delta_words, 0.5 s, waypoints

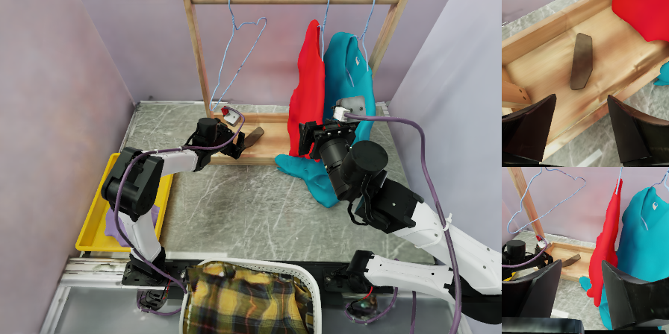R 137 459 426, -19 -7 98, 98 0 20, 61. L -74 784 644, 53 43 73, 81 1 -59, 74. Camera 884, -2 83 56, 100 2 0

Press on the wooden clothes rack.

R right 0 tipaway 0 open 1 L down 3 near 1 tipnear 1
